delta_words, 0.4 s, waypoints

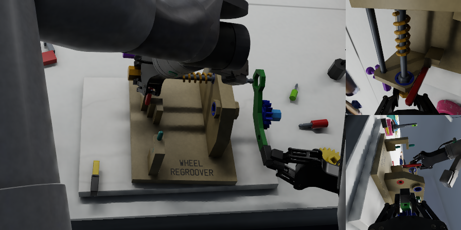R 304 666 403, -96 2 26, -1 -100 7, 18. L 63 623 521, -23 85 47, 6 50 -86, 24. Camera 750, 16 81 57, 98 -19 0

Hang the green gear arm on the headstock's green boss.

R left 31 up 2 near 3 tipaway 1 ccw 1 tipright 9 close 18 L close 24
